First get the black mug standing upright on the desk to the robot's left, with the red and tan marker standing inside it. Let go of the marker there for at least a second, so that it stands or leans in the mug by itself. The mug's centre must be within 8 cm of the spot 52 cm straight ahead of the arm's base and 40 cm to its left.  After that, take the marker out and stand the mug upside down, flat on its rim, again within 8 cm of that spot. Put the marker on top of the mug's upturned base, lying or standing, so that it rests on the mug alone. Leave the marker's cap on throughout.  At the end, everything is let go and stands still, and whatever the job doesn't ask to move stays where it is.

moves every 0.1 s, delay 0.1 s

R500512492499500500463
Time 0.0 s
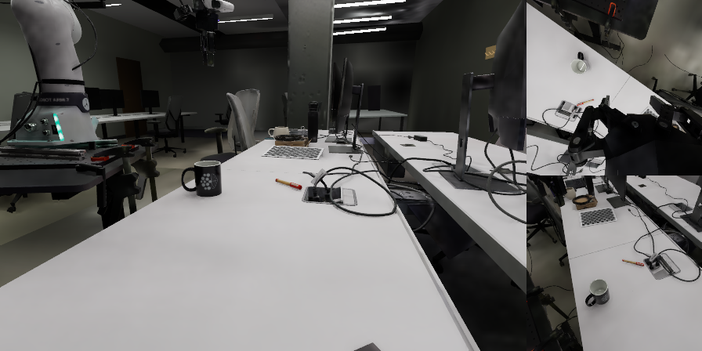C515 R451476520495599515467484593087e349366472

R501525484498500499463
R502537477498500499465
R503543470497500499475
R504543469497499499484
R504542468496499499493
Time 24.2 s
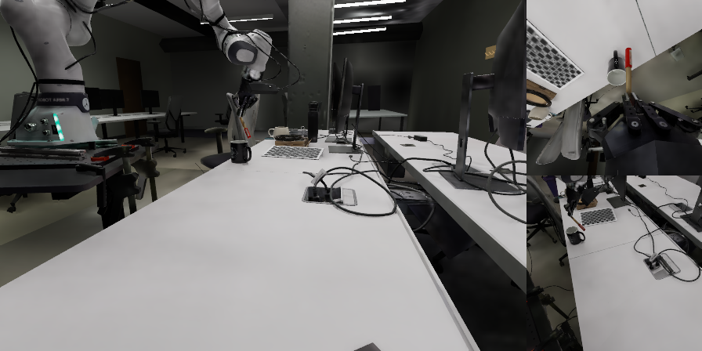C515 R471519580469587537422499438010e419402482

R493493526508499505490
R494494524507499505490
R494494524507498504490
R494494523507498504490
R497494518506498503490
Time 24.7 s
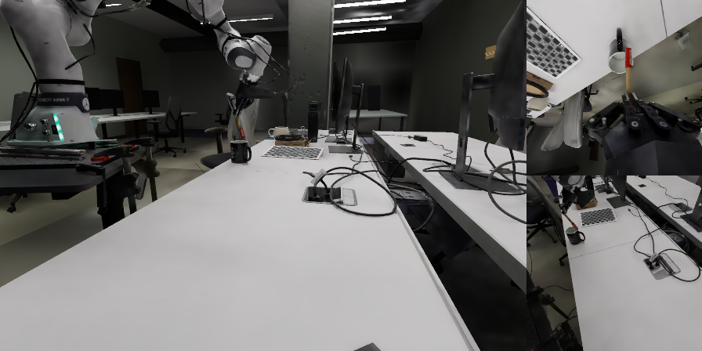C515 R466519590463582544422499437010e422406483

R498494516505499502490
R500494513504499502490
R500494513504499501490
R500494513504499501490
R500494513504499501490
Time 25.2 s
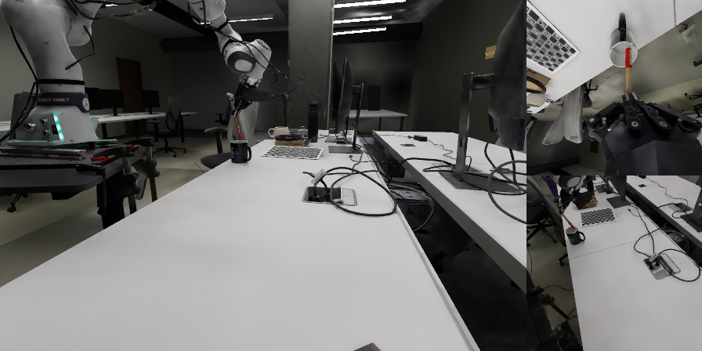C515 R464519595460579547423499437010e423409484

R500494512504499501490
R501494510503499501490
R503494507
R504493505
R504493504
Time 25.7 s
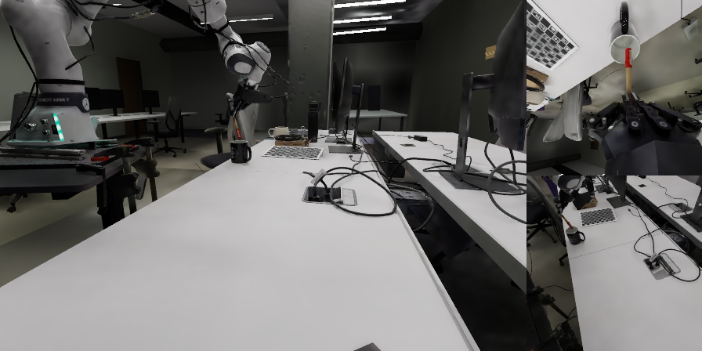C515 R463519597459577548423498436010e424411485

R504492503
R503492503
R502493502
R501495501
R501498500
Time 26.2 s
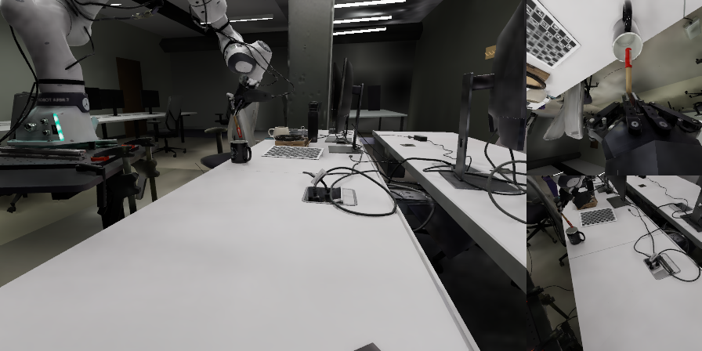C515 R464518598459577549423499436010e424411485

hold
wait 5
R500515498
R499530498
R499529499
R501538500
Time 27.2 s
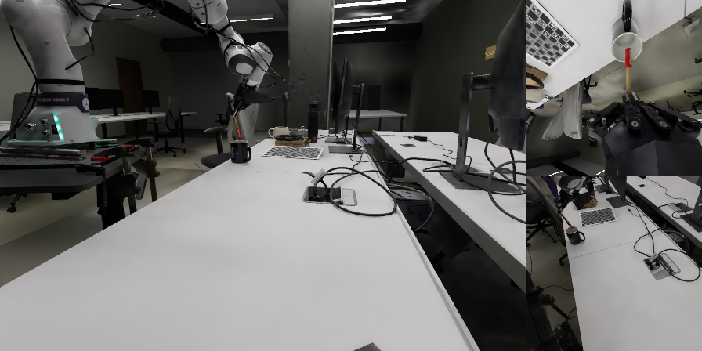C515 R463520598457576549424499435010e425413485

R503542501
R505543502499501497490
R505534503499500496490
R505531504498500496490
R506527503498500496490
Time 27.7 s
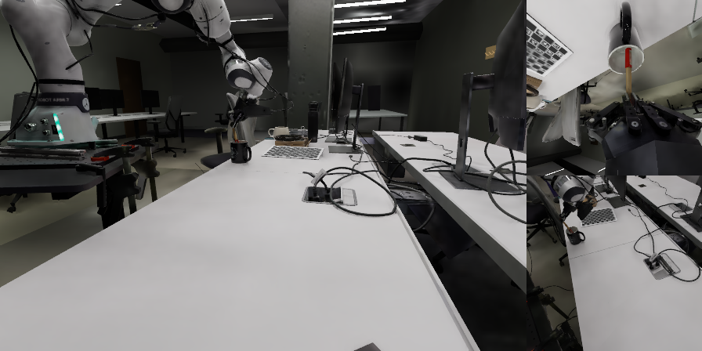C515 R462533597456574551423498436010e428420485

R506525502498500496490
R506523502498500496490
R506521502498500496490
R506519502498500496490
R505518501497500495490
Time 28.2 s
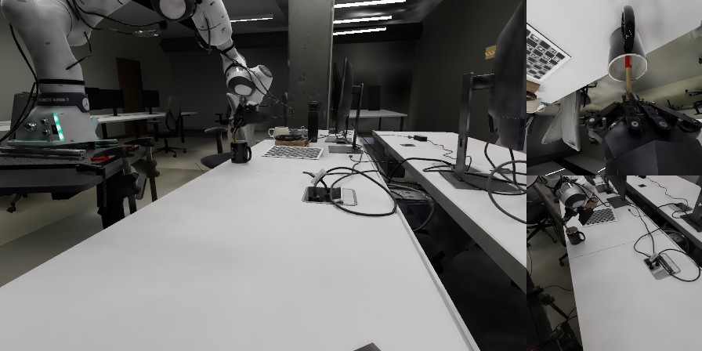C515 R462539598456574551423498436010e429425486

R505518501497499495490
R505518501497499496490
R505515501498499496490
R505513501498500496490
R504510500498500496490
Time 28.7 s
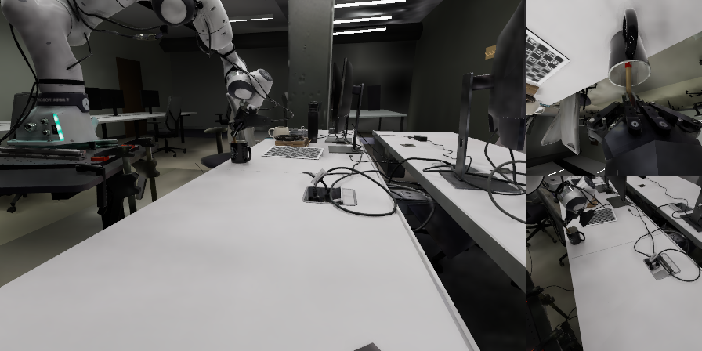C515 R462542598456574551423498436010e430427487

R504508500497500496490
R504507500497500496490
R504507500497500496490
R503506500497500497490
R502504500498500498490
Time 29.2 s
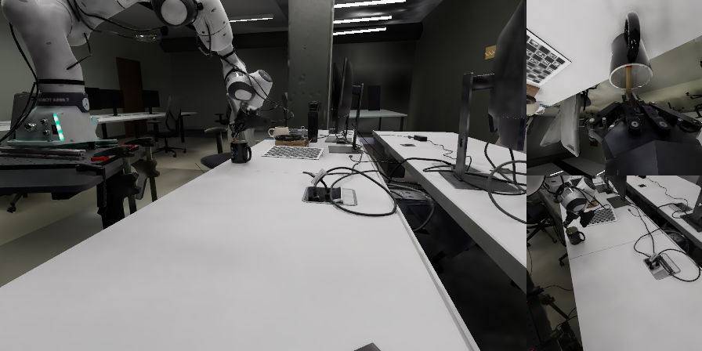C515 R463544598458575550423500436010e430428488

hold
hold
hold
hold
R500500498
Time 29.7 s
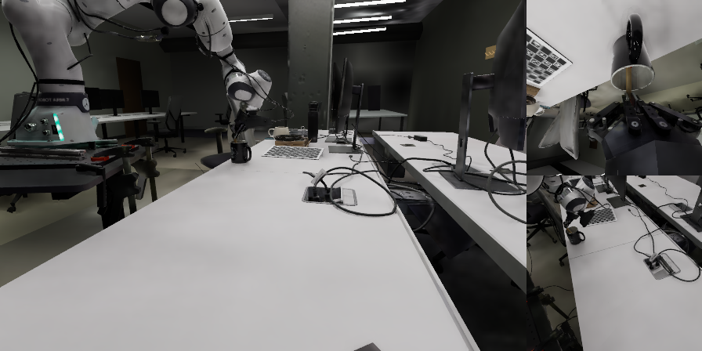C515 R464545599459576550423500436010e430428489

hold
hold
hold
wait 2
R499500499500500500524
R499499499500500500524
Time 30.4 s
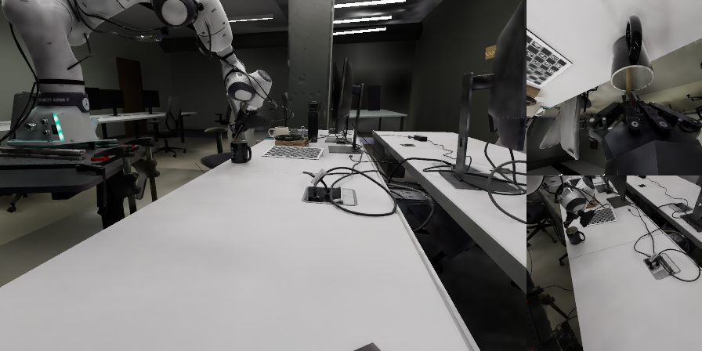C515 R464545598459576550423500436010e430428489

R499499499500500500524
R499499499500500500522
R498499501500500500513
R497498502
R496499503
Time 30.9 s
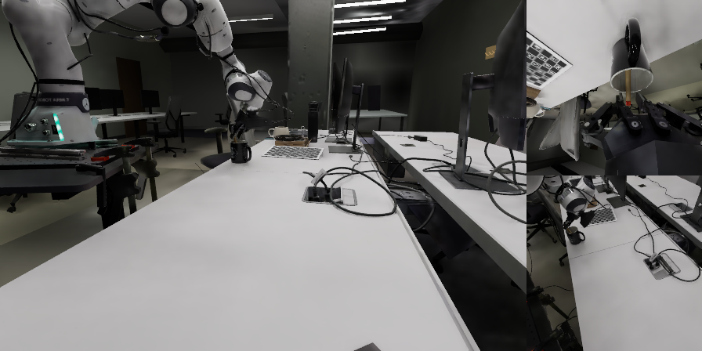C515 R464545598459577549423500436034e430428489

R496499503
R497499503
R498499502
hold
hold
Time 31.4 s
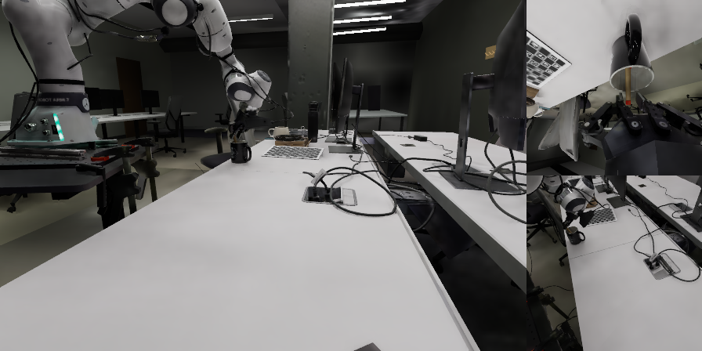C515 R463545599459577549423500436034e430428489

hold
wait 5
R500500501500500500465
R500500501500500500465
R500500501500500500468
R500500501500500500478
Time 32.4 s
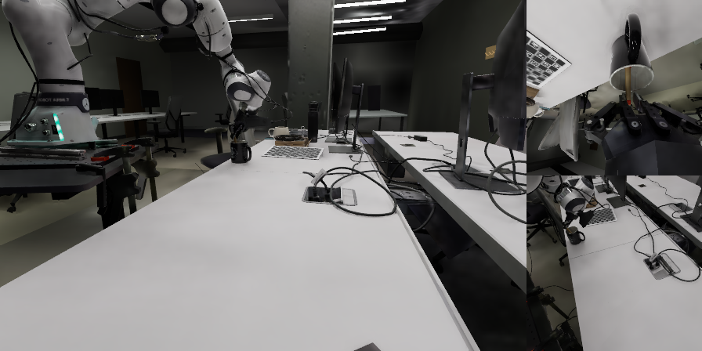C515 R463545599459577549423500436017e430428489

R500500501500500500487
R500500501500500500490
R500484501500500500490
R500468501500500500490
R499446500
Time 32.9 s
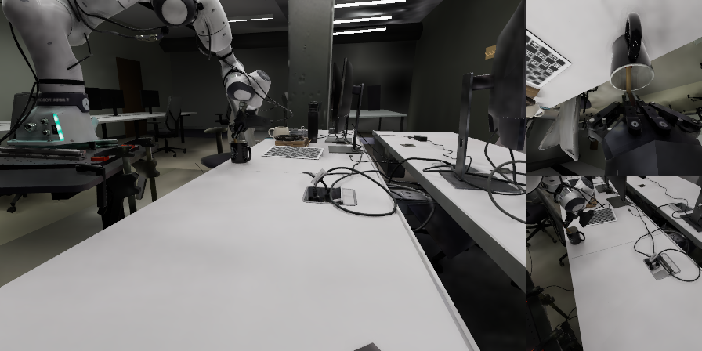C515 R463544599459577549423500436010e429426489

R498430497
R495433484498497499490
R492443472496495496490
R490473463491492491490
R488497458488490487490
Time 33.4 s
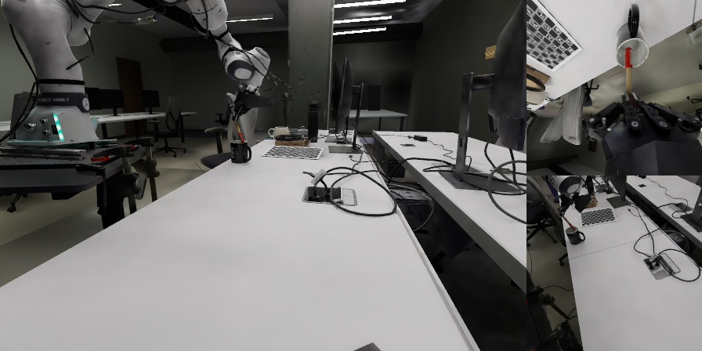C515 R464524599462580547424503435010e425414487

R487515457486487484490
R490524458485487482490
R493526461485487480490
R494525463484487479490
R495522464484487479490
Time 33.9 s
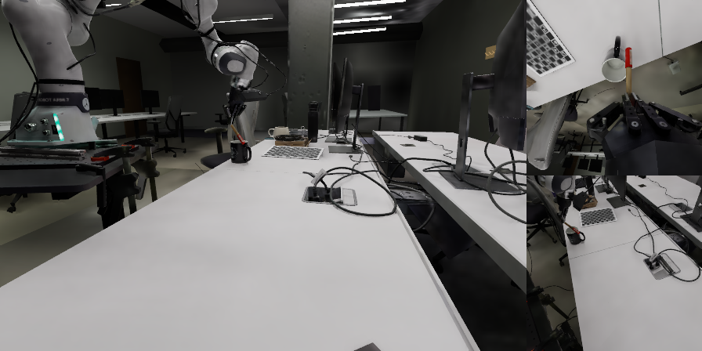C515 R460529585474592529436505424010e418403488

R495520464485487479490
R496519464485487479490
R496519464485487479490
R496521465485487479490
R495522468485486479490
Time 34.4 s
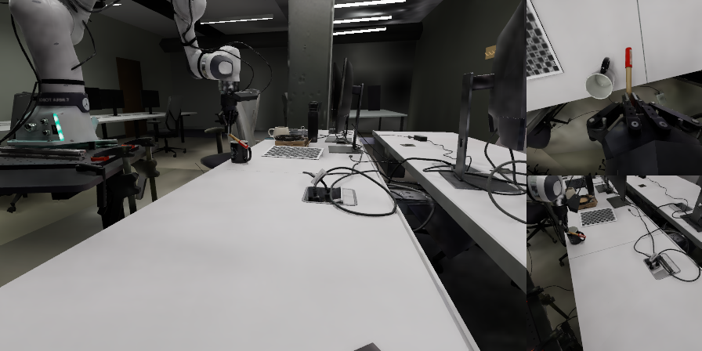C515 R459539572496600507451504413010e411397497

R495527470487487480490
R494532471488487480490
R496526479492490485490
R497531484494492487490
R499537490495492488490
